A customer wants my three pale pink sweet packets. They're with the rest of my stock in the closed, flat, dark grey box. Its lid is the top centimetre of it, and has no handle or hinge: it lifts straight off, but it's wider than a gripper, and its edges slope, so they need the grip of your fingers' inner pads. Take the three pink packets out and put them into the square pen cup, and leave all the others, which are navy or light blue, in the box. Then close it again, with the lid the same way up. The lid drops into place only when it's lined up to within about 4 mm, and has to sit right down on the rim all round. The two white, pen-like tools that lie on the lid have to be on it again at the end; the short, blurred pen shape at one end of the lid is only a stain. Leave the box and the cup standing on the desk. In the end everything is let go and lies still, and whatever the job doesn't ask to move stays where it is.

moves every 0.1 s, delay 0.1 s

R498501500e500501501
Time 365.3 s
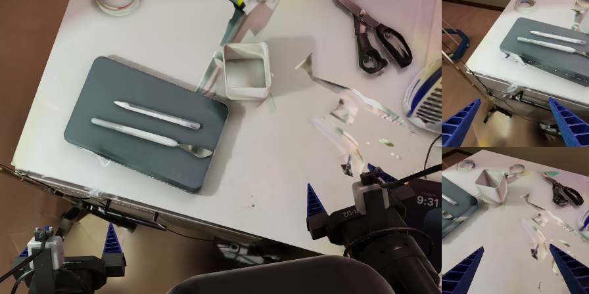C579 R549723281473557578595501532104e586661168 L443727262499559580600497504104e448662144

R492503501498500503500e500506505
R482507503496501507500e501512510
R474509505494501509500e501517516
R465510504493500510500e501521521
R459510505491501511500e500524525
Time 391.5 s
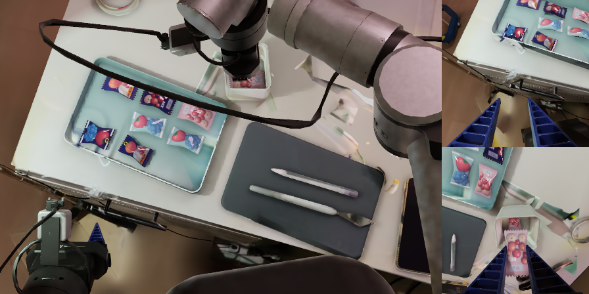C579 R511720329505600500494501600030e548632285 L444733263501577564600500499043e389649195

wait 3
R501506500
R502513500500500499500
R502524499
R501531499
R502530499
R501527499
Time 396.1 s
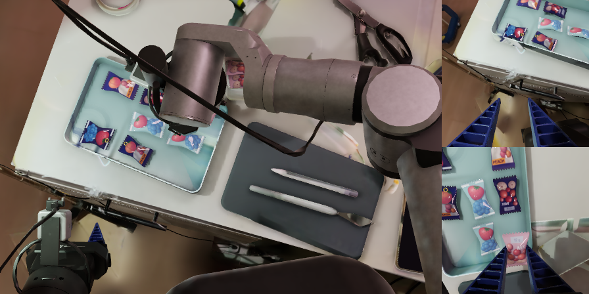C579 R490734313489598514548493588030e550641284 L444733263501577564600500499043e389649195

R508466505508519507500
R508471507508520508500
R513482509508520508500
R516490512508520507500
R521498512507520507500e522511496
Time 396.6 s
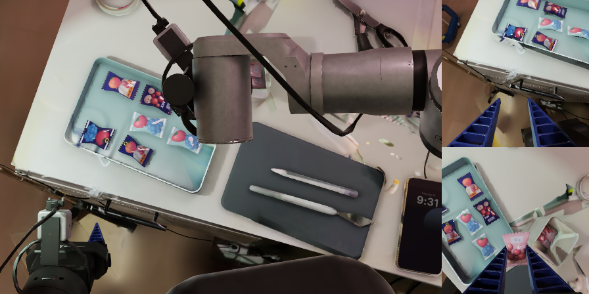C579 R495720318485592535579490561030e563634286 L444733263501577564600500499043e389649195

R521500514508520507500e521514495
R522502514507521508500
R521501514507521508500
R521501514507519506500
R517501512506517506500
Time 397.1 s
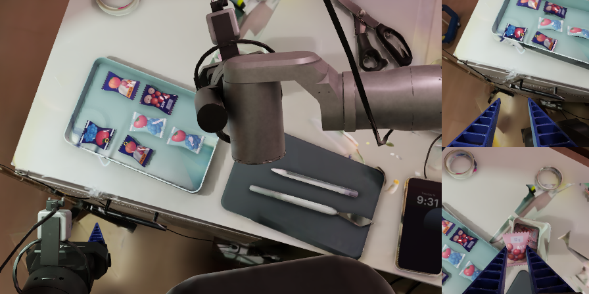C579 R507720328491583555598497521030e573639284 L444733263501577564600500499043e389649195

R513501508504513504500
R510501505503508503500
R504500503502504502500
R502501500
hold
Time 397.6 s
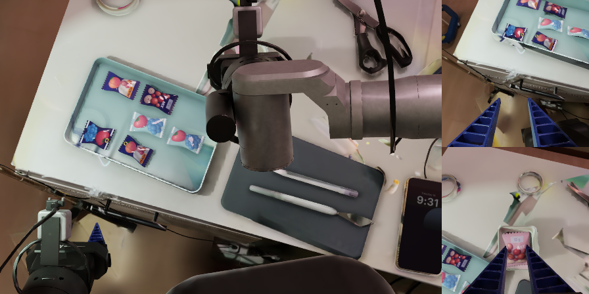C579 R511720330494580560600501508030e575642283 L444733263501577564600500499043e389649195

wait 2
R501506501500501499500
R502511503499502499500
R503521502
R502528501
R502528499
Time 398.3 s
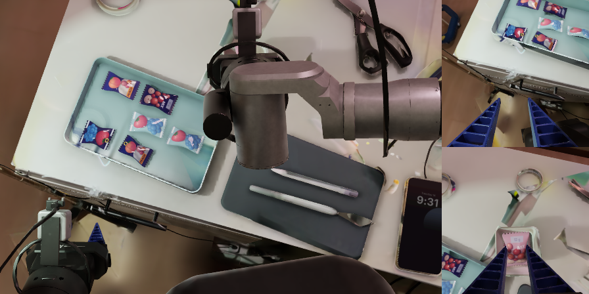C579 R511728331496580560600501506030e573645282 L444733263501577564600500499043e389649195

R502524500
R501518500
R501515499
R501508500500501500507
R501503499500501500507
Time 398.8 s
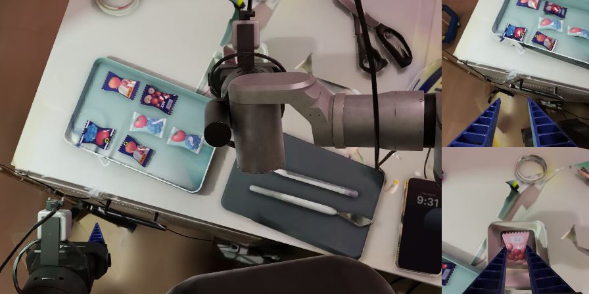C579 R511736331496580560600501505032e572649280 L444733263501577564600500499043e389649195

R500490500
R501481499
R503463498
R506452493
R520468475501501504490 L509500503498501500500
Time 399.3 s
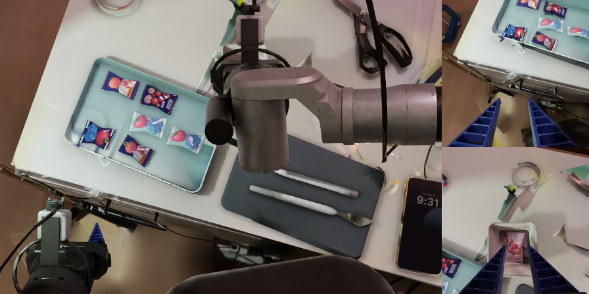C579 R513723330498580559600500504036e578646280 L444733263501577564600500499043e390651198

R534491457500503507490 L518499507495503500500
R544507446498503505494 L535497515492506499500
R541508447499502505500e550508471 L546497521489508499500
R542512446499502506500e549508465 L555494528487509498500
R542514446499503506500 L557494531486509499500
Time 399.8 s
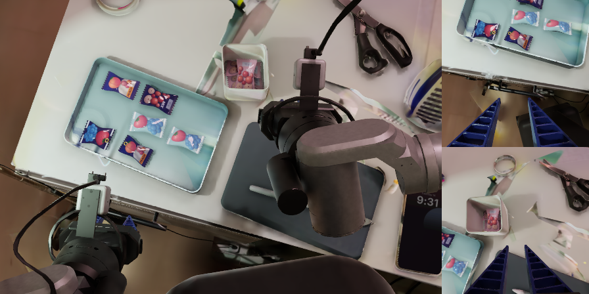C579 R534722307492578562599512498027e600643269 L463734268508588546599497488043e399660215

R542517446498503505500 L558495533487509499500
R542519446498503506500 L558497532486509499500
R543521447498503506500 L557502531485509499500
R543522446498504505500 L556505530485508499500e561502546
R540521449498504504500 L550510527486507500500e560499536
